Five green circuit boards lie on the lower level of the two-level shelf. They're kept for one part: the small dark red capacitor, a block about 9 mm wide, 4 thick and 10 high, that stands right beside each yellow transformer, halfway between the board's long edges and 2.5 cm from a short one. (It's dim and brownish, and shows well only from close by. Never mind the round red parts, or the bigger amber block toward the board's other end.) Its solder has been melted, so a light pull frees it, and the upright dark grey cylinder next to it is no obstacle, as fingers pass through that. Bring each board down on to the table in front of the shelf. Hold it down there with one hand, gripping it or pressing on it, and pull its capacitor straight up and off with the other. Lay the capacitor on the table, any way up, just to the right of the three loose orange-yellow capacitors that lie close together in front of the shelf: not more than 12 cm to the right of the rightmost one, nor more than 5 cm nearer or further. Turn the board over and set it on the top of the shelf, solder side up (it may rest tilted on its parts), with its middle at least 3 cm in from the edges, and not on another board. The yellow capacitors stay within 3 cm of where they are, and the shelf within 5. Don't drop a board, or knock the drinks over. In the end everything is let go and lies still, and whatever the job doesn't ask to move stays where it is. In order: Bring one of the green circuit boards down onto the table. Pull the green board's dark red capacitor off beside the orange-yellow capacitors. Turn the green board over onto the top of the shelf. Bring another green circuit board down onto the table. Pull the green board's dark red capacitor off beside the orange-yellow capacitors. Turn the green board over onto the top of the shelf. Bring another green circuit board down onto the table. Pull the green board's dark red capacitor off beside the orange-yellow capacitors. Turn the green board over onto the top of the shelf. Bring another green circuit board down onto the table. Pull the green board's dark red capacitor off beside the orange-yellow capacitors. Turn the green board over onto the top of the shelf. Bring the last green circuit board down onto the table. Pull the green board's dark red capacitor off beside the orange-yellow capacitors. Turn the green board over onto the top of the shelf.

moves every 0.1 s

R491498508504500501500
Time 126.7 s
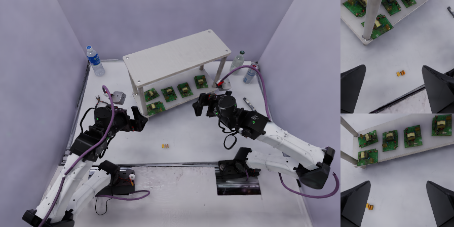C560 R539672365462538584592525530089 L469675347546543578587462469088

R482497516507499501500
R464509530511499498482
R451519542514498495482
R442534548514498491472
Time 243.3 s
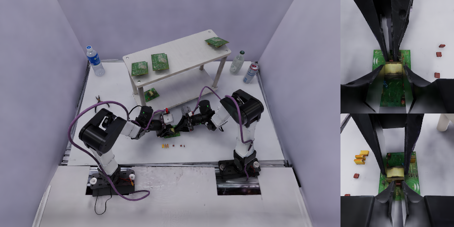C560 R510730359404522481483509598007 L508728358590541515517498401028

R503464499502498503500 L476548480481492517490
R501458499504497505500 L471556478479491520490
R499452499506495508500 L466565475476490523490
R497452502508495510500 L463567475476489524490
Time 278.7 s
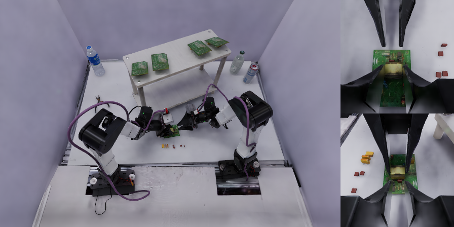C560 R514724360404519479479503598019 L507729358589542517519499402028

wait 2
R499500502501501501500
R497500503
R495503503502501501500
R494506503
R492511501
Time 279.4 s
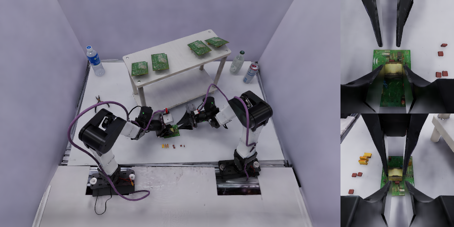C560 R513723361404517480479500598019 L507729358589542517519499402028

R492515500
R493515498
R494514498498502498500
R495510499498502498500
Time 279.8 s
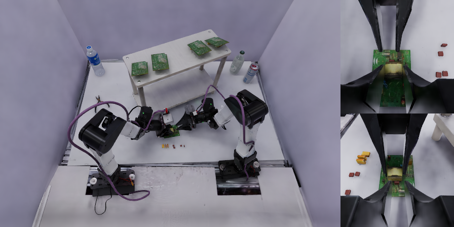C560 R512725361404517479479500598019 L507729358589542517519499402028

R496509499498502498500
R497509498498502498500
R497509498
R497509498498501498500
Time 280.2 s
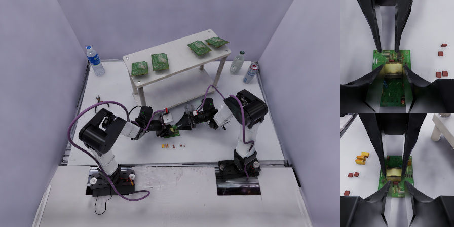C560 R512725361404517480479500598019 L507729358589542517519499402028

R498510498498501498500
R498508498498501498500
R499505500
hold
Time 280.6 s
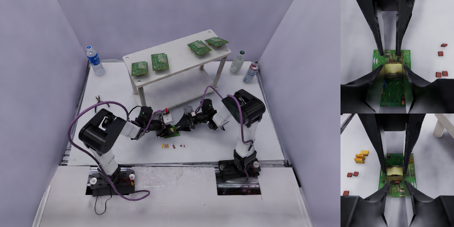C560 R511727361404518480480502598019 L507729358589542517519499402028

hold
hold
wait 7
R500501499
R499501499500500501500
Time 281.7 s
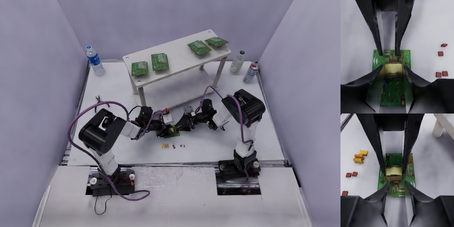C560 R511728361404518481481502598019 L507729358589542517519499402028

R498504499
R498507499
R497507498
R497505498
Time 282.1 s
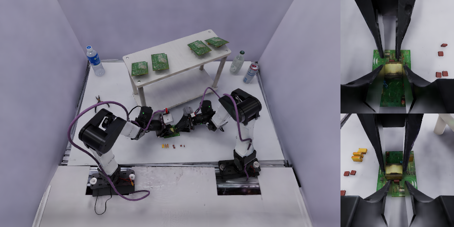C560 R510730361404518480480502598019 L507729358589542517519499402028

R496501498500500500500
R495500498
R495500498
R495500498
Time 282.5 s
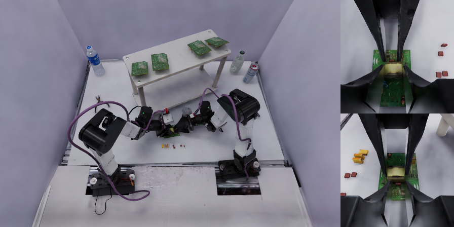C560 R509730360404518479479502598019 L507729358589542517519499402028

R497499500
R497499501
R497499501
R497499500
R497499500
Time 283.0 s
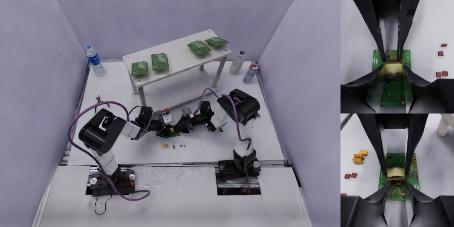C560 R509730360404518480480503598019 L507729358589542517519499402028

R498499501
R498499500
R498499500
R498499500
R498499500
R498499500
R498499500
R498499500
R498499500501500500487
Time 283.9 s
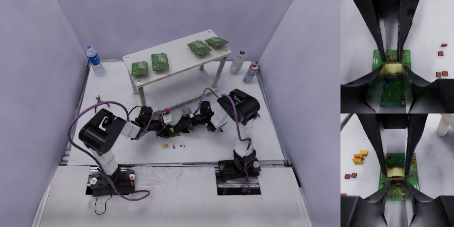C560 R509730360404518480480503598018 L507729358589542517519499402028

R498499500501500500487
R498499500501500500490
R498499499
R498499499
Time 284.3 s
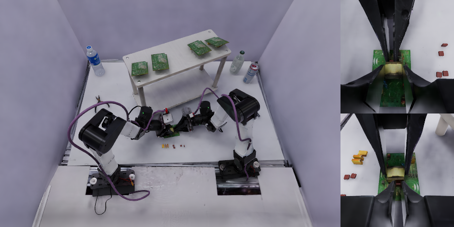C560 R509730360404518480481503598007 L507729358589542517519499402028

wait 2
L500500499
R499500499501499500500 L498503498498499502490
R499500498 L497506497497499503490
R500496497499499499500 L493513494494498505490
R501492496 L490520491491497507490
R502485496498499498500 L486527487488496510490
R503478496 L483534484485495512490
R504470496 L480541481483495514490
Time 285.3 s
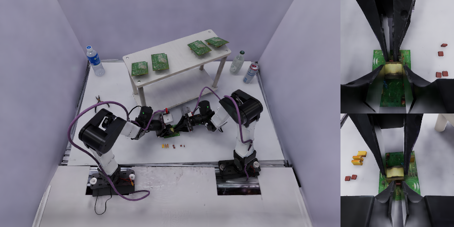C560 R509730360404523483485508598007 L508729358589542516518499402028

R504462496501496502500 L476548477480494516490
R502455497504494506500 L472554475478493519490
R500448498506493509500 L467561472475491521490
R500457500505494508500 L465564471474491522490
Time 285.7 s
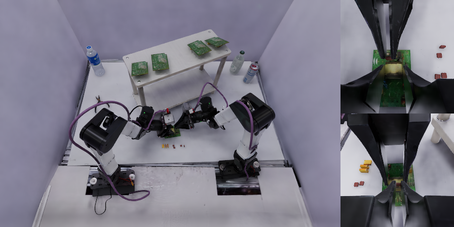C560 R509719360404521483483504599007 L509729358589542515517499401028

R502472501503496505500 L463569469472491523490
R504484500500497502500 L470555475478493519490
R504489500500497502500 L476542480484494514490
R504489501500497502500 L485521488493496508490
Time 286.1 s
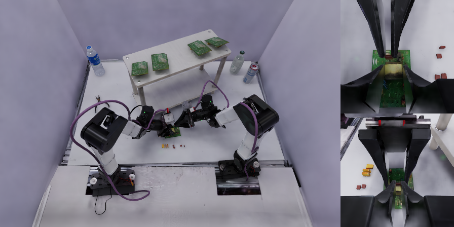C560 R509717360404520482482503598007 L509729358590542514517497401028

R503489501501497502500 L493504496500498502490
R503489502501497502500 L494502497501498501490
R503489502501498503500 L495498500502498501490
R503490502502498503500 L495499499
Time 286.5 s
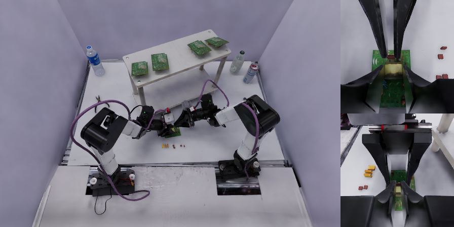C560 R509715359404519480480504598007 L509729358590542515517498402028

R503494501 L495500498
R503497502 L495500497
R502499503 L495500497
R501501502 L495500497
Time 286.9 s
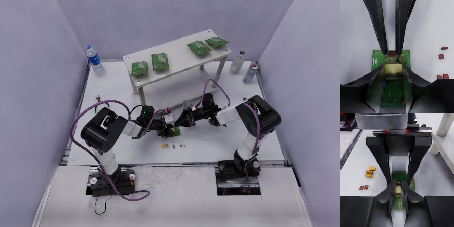C560 R509714359404518479479502598007 L509729359589542516518499402028

R501501501 L495500497
R500501501 L495501496
L496502495
L497503496
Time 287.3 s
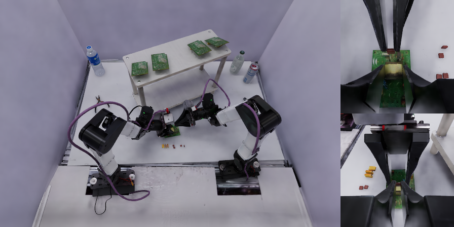C560 R509714359404518479479502598007 L508728358589542517519500402028

L498502498
hold
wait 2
R509515497498505490500
R517528493496509481500
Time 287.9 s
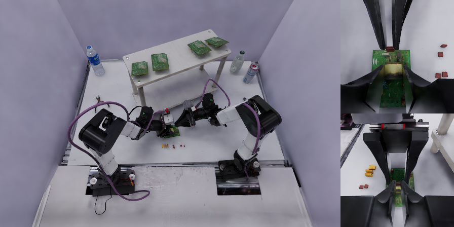C560 R510715359404521481481503598007 L508729358589543517519500402028

R529537478499514467500
R538543462502517456500
R531540453504513460500
R523538454504509467500
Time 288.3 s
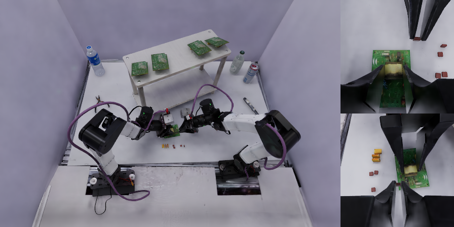C560 R515717352411544492492501600007 L508729358589543517519499402028

R515539472502506479500
R509537485500504488500
R508533493499503494500
R505530495498502496500
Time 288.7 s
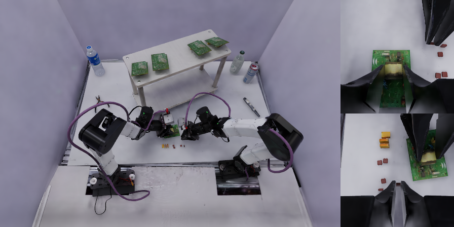C560 R518726345419558495494499600007 L508729358589543517519499402028

R504524495498501497500 L500501500
R503518495 L500501499
R503513495499501498512 L498502497497500501490
R504512494498501498512 L497503495496500502490
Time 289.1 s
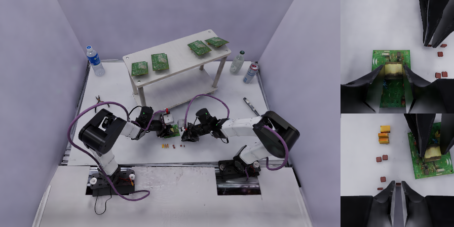C560 R518729345419559495494500600013 L508729358589543517519499402028

R506512491496501496510 L496493492494500503490
R508512489495500495500 L495483490492501504490
R510498486493500495500 L496464491493501503490
R510484485492501495500 L499447496496501502490
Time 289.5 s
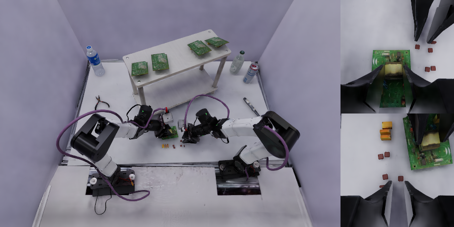C560 R520729343421561494495503600018 L506723355587547514519494402028

R508455489494503504500 L502437501
R503431494496505514500 L502435500
R508417496496508523510 L502437501499501501490
R512412497494510528510 L501439502501501501490
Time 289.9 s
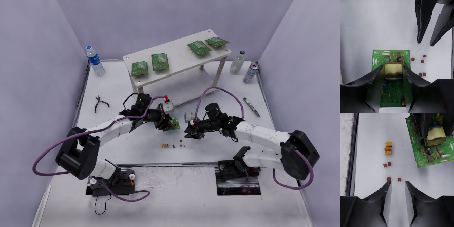C560 R522707344412547502501499600024 L507701357588545516519497402028

R515410498494510530513 L503442504512502500490
R515409499494510531506 L504444507523504500490
R513411502496510530510 L505454504536506500490
R512412505498511529507 L507459503546507500490
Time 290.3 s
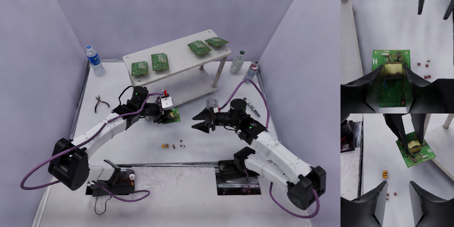C560 R528680346403517516516499599036 L507686357590540521515517403028

R499427508500509522506 L508465498551508500490
R488440510501507516500 L507472497553508500490
R480463508500502509500 L506476497553507500490
R478480506499500504500 L507474498554507500490
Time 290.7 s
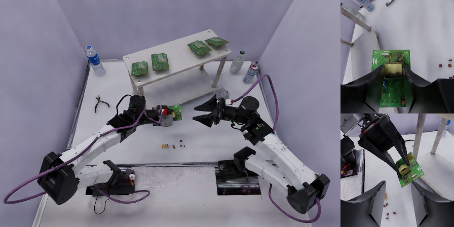C560 R526663347402502520520499598040 L508680353592529525504558419028

R485491506 L507470497554507499490
R491493506 L507467495555508498490
R495493506500502503500 L507466493555508497490
R496493505500502503500 L507467492555508497490
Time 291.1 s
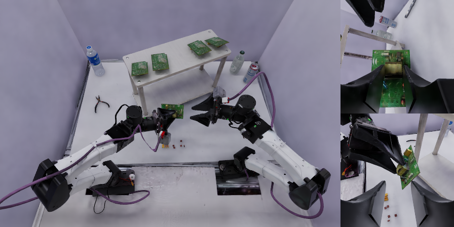C560 R524663347402503519519501598040 L509675349595517525496588454028

R496493504500502503500 L506470491552507497490
R496494504 L505472491548507497490
R496495504 L505480493536505497490
R497496503 L505486494524504497490
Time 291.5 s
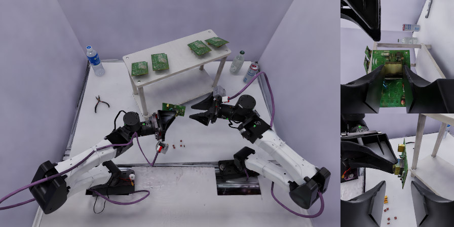C560 R524662348402501520520501598040 L509671347597508523494599490028

R498498502 L505489496514503497490
R499498500 L504491497509502497490
L504491498506501497490
L504493498505501498490
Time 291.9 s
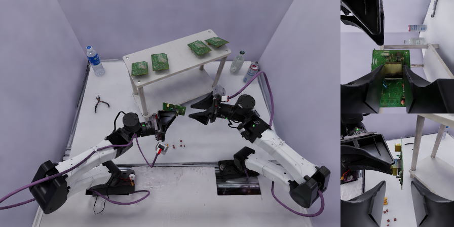C560 R523661348402500521521501598040 L510670346597506522494600497028

L504494499504501498490
L504494499503501498490
L503495499502500498490
L503498500
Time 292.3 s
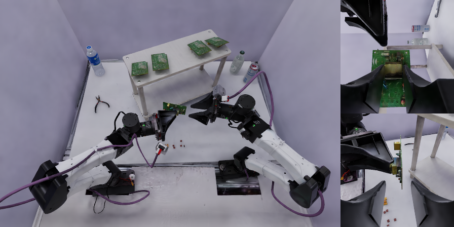C560 R523661348402500521521501598040 L510668346598504521496600500028

hold
L500502503
L499502502
L499502502
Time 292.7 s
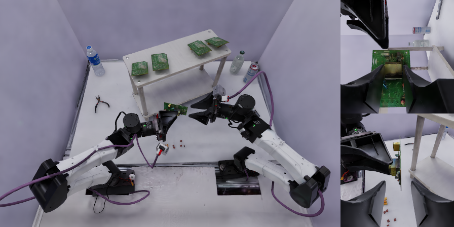C560 R523661348402500521521501598040 L511668345598503521497600501028

L499501501
L499501501
hold
hold
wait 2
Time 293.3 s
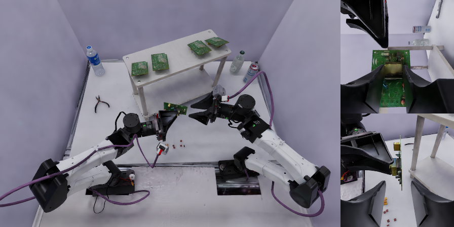C560 R523661348402500521521501598040 L511668346598503521497600501028

hold
R497499503501501500500
R494497506501502501500
R485496509502502501500
R477496512502503501500
R475496511502502501500
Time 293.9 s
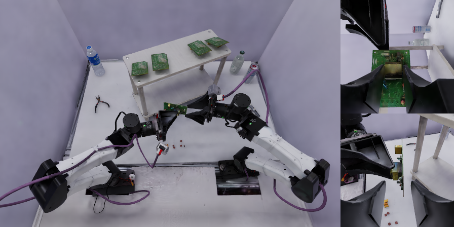C560 R518662349402502519520503598040 L511668346598503521496600501028

R478496510502502501500
R488494509503502502500
R495492506504502502500
R498491504504502503461
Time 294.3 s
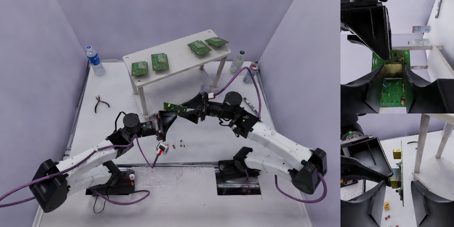C560 R514663350402504520520504598033 L511668346598504521496600500028

R499492503504501502461
R499494503503501502474
R498494499503499502492
R498494500503499502492 L501501500500501500519
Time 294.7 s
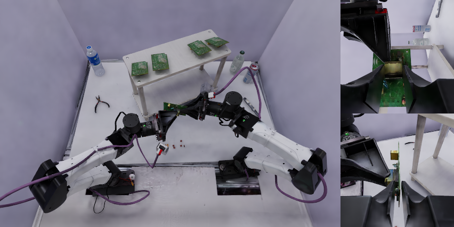C560 R514663351403504522522504597009 L510668346598503522496600501028

R498494499503499502492 L501501500500501500519
R498494499503498502492 L500503500499500501518
R499494499503499502492 L499505499
R501496504503499500492 L493509493497500502500
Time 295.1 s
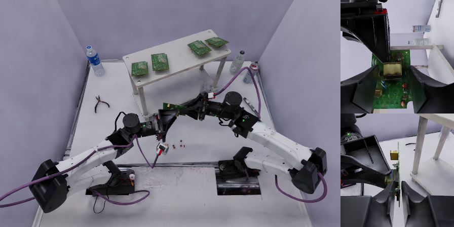C560 R513662351402503521521503598009 L510668346598503522496600501046

R503499508502501498492 L487512486495499503500
R510500519508506490492 L478512481491497502500
R517501529513512483492 L472512479486494500500
R528496536525520473492 L468518490473487496500
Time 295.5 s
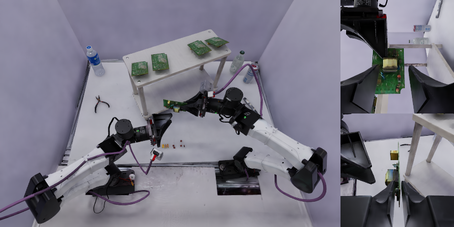C560 R514658354403506524523491597009 L504667339597501524500600498046

R536495539533526464492 L467526502461481492500
R540490538539530460492 L466534514450476489500
R541485534542531458492 L466540521443473487500
R541481533543532458492 L465540521440472486507
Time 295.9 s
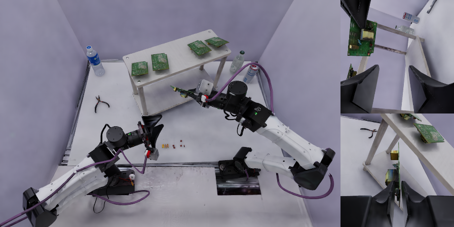C560 R521647362414516549535447577009 L495671340591501540516591462047

R542478534543533459492 L464537521440471485507
R540473533543533461492 L464532519441471485507
R538467530544532463492 L465521516444471483500
R527465534543530467492 L466512514446471482500
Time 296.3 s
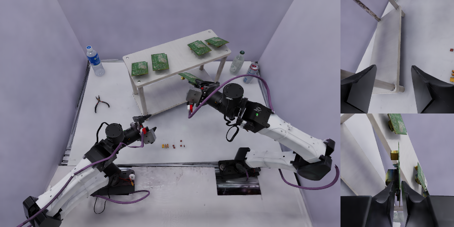C560 R527639369434515574524411539009 L485680346579517559541557429054

R515463539542527472492 L467513513446472482500
R497474554536522478492 L468514514449473483505
R482488563529518482492 L470513514452475483505
R477505568517512488492 L478505511465482486505
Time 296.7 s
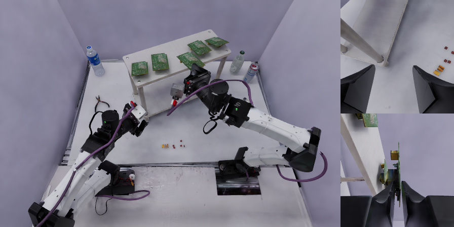C560 R522634383449502586505400505009 L473685353561537569570516430059

R477515568509509492492 L484497510478487490500
R485512554504505498492 L494493503489495493500
R489501543504503502492 L500490499495499495500
R496496527504502504492 L502489498498501496500
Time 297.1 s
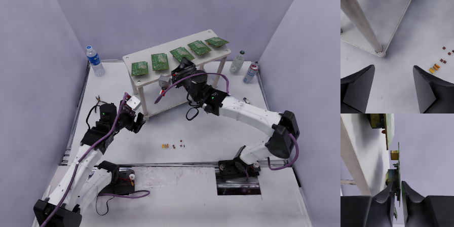C560 R515643401455505589496400503009 L470686355558544569576502435060

R501497518503502503492 L502488498
R504497510502502503492 L502488499
R506496506501502502492 L501488500
R506496505 L501489501
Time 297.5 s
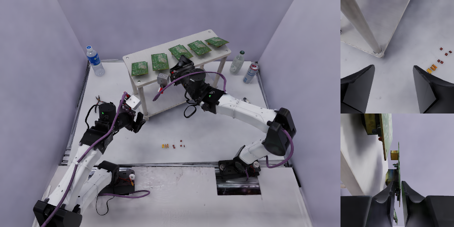C560 R514643403455503589497400502009 L470684355559543568576501435060

R507497505 L501494500
R507497505
R506497505
R506497505
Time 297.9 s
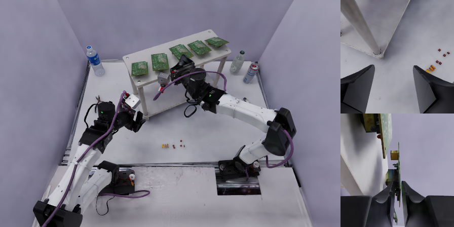C560 R515643404456503590498400502009 L470683354559543568575500434060

R504497503
R502498501
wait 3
R500501500500500501492
R499501500501500502492
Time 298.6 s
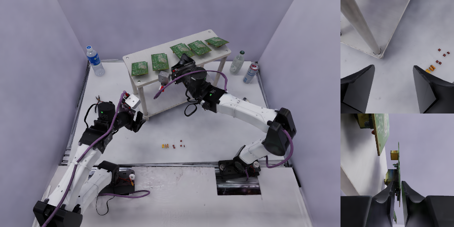C560 R516642404456502590498400501009 L470683354559543568575500434060

R499506501
R499513501
R499520501
R499527501498500498492
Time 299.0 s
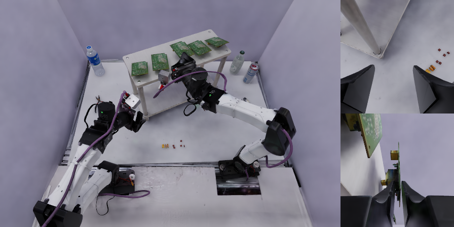C560 R515641404456498590502400498009 L470683354559543568575500434060

R500527501497500496514
R500523501497500496511
R501519500497500497521
R501520500496500496510
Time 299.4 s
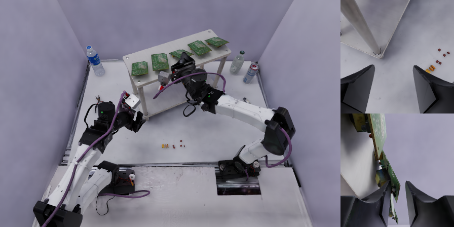C560 R515642405456497590502400498026 L470683354559543568575500434060

R503522497496501495508
R506524494495502495500
R514523480495502494500
R523521466495503494500
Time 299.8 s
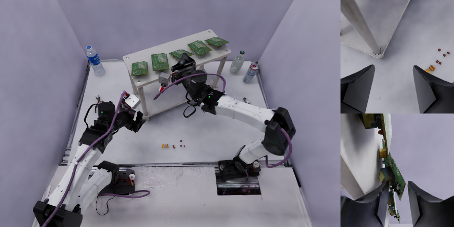C560 R517644403457499590501400499030 L470683354559543568575500434060

R530514450495503495500
R531508441496502495500
R528511445496502495516
R525520453495502494516
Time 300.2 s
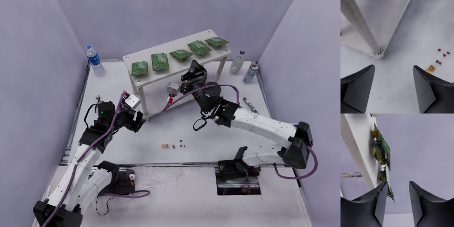C560 R525638387457494590505400496039 L470683354559543568575500434060

R516527468494501493516
R509529477494500492506
R504529488494500492500
R502529493494501492500
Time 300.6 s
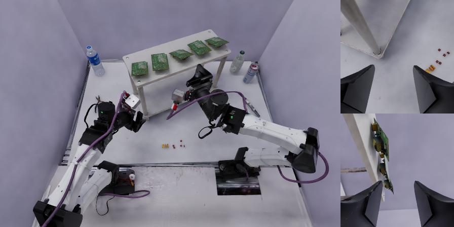C560 R528638380456494590505400496050 L470683354559543568575500434060

R501528496495501492500
R500528497495501492500
R500527497495500492500
R500526496495500493500
